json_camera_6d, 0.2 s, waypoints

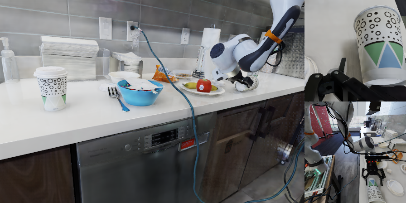R 500 -94 990, 64 37 67, 58 34 -74, 89. Camera 247, 9 -93 -35
{"arm": {"position": [0.500, -0.094, 0.990], "rotation": [0.499, -0.867, -0.002, 0.584, 0.338, -0.738], "gripper": 0.089}}

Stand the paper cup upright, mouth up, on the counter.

{"arm": {"position": [0.500, -0.095, 0.988], "rotation": [0.499, -0.866, -0.001, 0.584, 0.338, -0.738], "gripper": 0.089}}
